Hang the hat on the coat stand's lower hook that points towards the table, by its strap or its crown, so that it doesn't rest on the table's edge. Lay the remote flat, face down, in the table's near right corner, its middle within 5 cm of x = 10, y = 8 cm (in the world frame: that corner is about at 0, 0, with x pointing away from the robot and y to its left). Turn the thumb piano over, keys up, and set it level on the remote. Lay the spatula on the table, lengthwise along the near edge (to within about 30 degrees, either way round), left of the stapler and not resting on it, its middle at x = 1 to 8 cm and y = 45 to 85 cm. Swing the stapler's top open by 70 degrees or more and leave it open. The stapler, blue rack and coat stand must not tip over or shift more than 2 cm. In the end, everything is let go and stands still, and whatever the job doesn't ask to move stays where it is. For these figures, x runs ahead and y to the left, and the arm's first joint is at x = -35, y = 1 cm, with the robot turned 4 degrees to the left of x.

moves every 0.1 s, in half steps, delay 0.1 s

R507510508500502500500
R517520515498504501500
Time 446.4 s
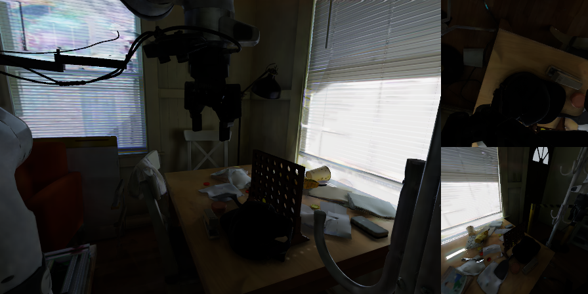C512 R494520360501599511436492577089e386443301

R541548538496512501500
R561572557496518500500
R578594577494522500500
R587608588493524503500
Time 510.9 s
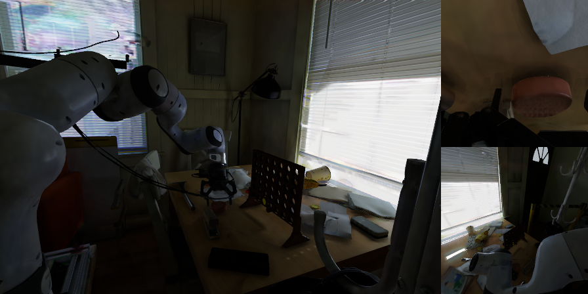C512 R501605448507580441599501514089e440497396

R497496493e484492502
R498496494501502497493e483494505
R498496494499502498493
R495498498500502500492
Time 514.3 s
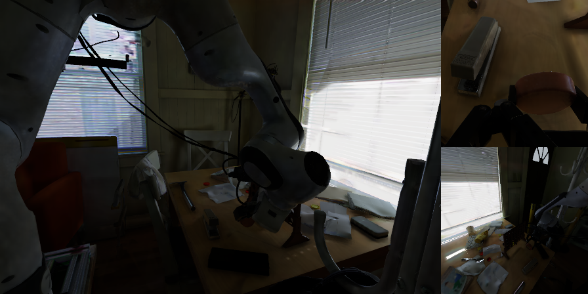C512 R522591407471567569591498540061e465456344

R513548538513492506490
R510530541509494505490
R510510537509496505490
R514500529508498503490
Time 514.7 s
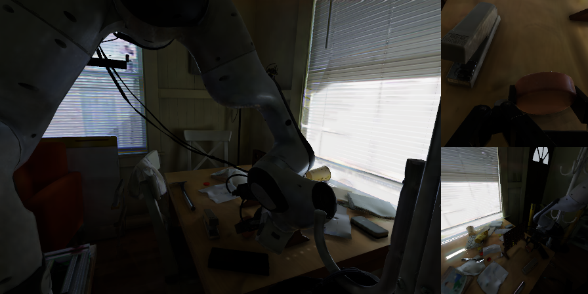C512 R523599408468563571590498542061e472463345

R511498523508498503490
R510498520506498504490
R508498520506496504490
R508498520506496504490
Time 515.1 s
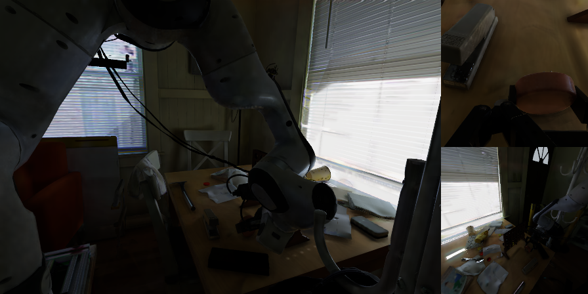C512 R523599409468562572591497542061e473464345

R507498517506498504490
R506498510
R503498503
hold
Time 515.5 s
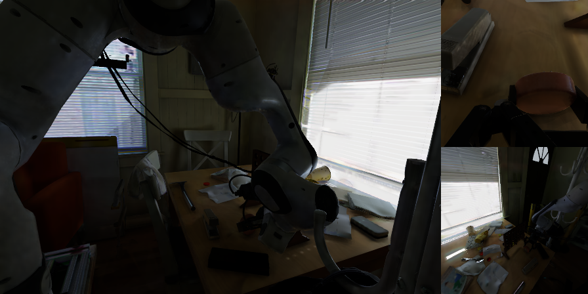C512 R524599412467560573590497543061e474466345

hold
hold
hold
hold
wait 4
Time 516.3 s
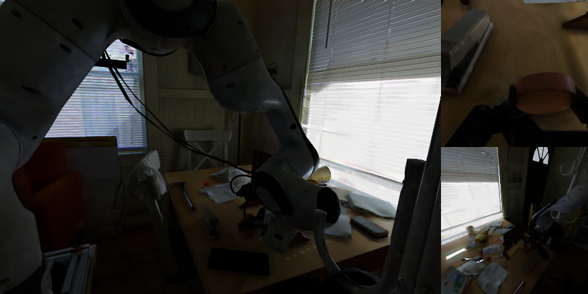C512 R524599412467559574590497543061e475466345

R497498497497498499528
R497498497497498499528
R499498496497498499528
R499498498497500499520
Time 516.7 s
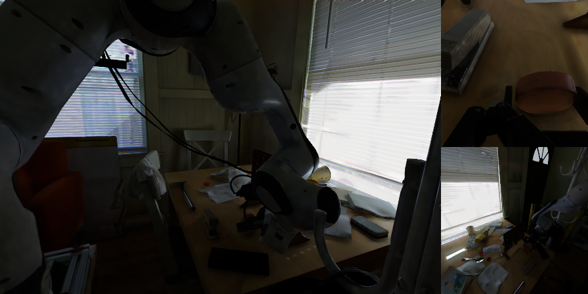C512 R524599412466559573590497543073e475466345

R500498500500500500511
hold
R504490488495500498500
R508480477490500495500
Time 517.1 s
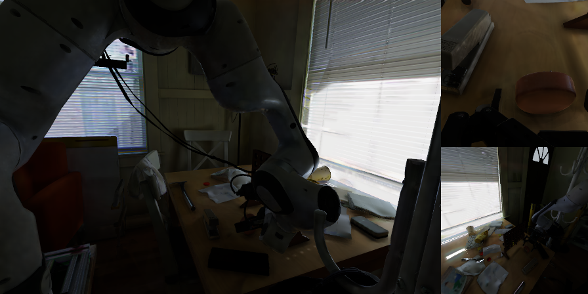C512 R524599412466559573590498544089e474466345

R514464469473502487500
R514454464458502480500
R505450474441502472500
R495448487434502468500
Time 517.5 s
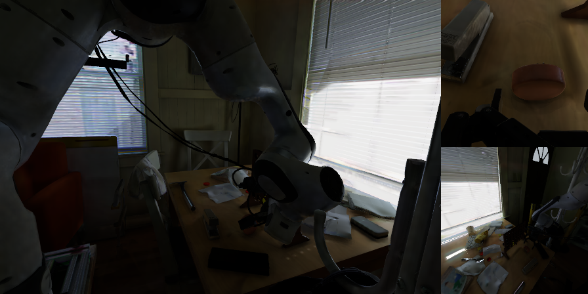C512 R528595407469570564590499544089e469461345

R484456502428504464500
R480466508428504464500
R478482511430504463500
R480492510430504465500
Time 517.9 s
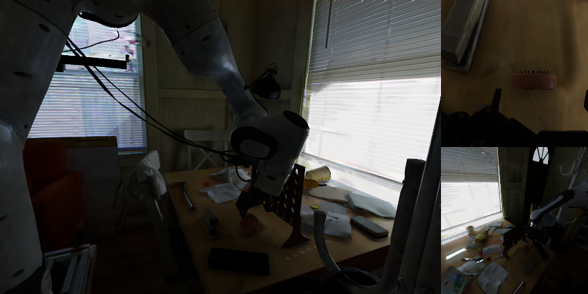C512 R527588409484593533590500545089e455452350

R484502508430504465500
R489508511430504465500
R494512513430504463500
R500518517428502464500
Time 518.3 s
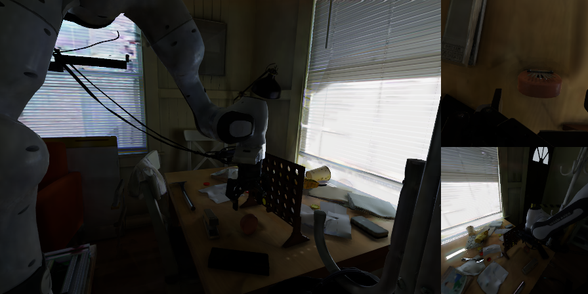C512 R522586412501600498590500544089e444451359

R507524517426502465500
R516526518424502465500
R521528515427502467500
R524528516432500469500
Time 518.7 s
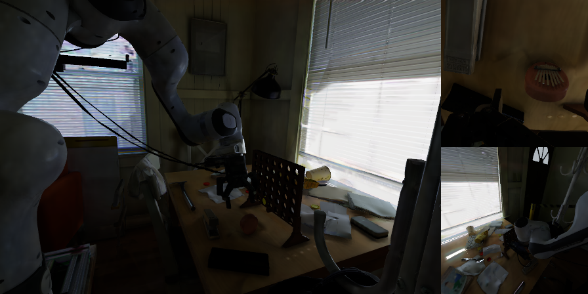C512 R519588414517592464590500543089e436457372

R525524514446500476500
R525520509458500482500
R525512503472500489500
R522504500483500494500
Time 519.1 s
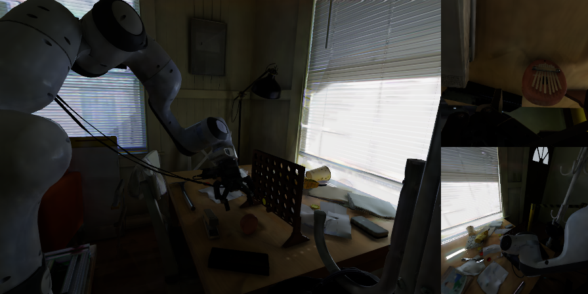C512 R519591417527578443591499542089e432469384

R516500498488498498500
R509498496492498501500
R505500496493498503500
R502502495493498503500
